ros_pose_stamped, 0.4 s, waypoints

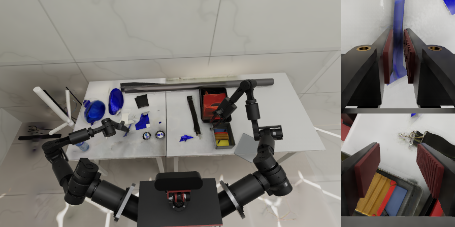R 470 -285 178, -19 40 -90, 91 41 -1, 42. L 529 379 23, 32 -10 -94, -31 -95 0, 12. Camera -163 12 1289, 55 0 -83, -3 -100 -3
right_pose: {position: {x: 0.4701, y: -0.2854, z: 0.1781}, orientation: {x: -0.532, y: -0.816, z: -0.120, w: 0.192}}
right_gripper: {position: 0.0423}
left_pose: {position: {x: 0.5292, y: 0.3791, z: 0.0228}, orientation: {x: 0.974, y: -0.153, z: 0.167, w: 0.026}}
left_gripper: {position: 0.0115}

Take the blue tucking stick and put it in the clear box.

right_gripper: {position: 0.0416}
left_pose: {position: {x: 0.4920, y: 0.3935, z: 0.0313}, orientation: {x: 0.973, y: -0.156, z: 0.170, w: 0.029}}
left_gripper: {position: 0.0047}
